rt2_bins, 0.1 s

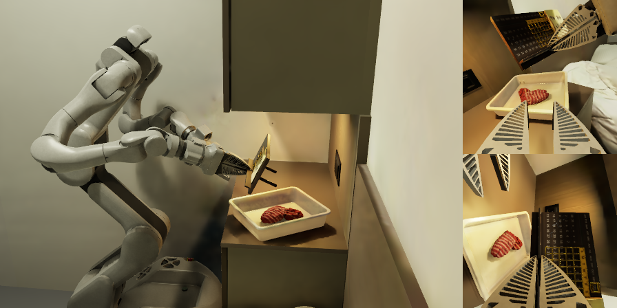R 450 -254 212, 84 37 -40, 42 2 91, 5. L 384 -112 137, 72 -58 -39, -69 -69 -23, 47. Camera 554 -1766 822, -10 93 -34, 99 10 0

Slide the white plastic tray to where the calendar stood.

0 128 122 130 129 128 127 255 130 107 125 131 128 117 152
